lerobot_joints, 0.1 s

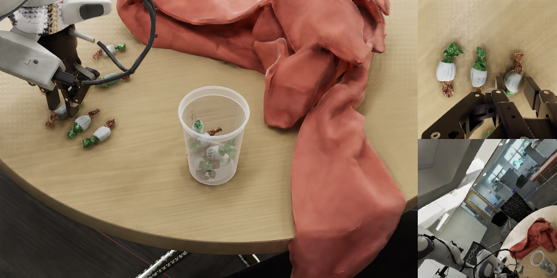R joints 38 60 -4 -112 18 172 -18, 454 282 16, 0 0 -100, -57 82 0, 30. Camera 295 -461 768, 32 58 -75, 88 -47 1
{"j1.pos": 37.8, "j2.pos": 59.8, "j3.pos": -3.5, "j4.pos": -112.0, "j5.pos": 17.9, "j6.pos": 172.0, "j7.pos": -17.9, "grip.pos": 34}

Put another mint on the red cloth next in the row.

{"j1.pos": 38.3, "j2.pos": 58.0, "j3.pos": -4.0, "j4.pos": -113.2, "j5.pos": 17.9, "j6.pos": 171.2, "j7.pos": -17.7, "grip.pos": 34}
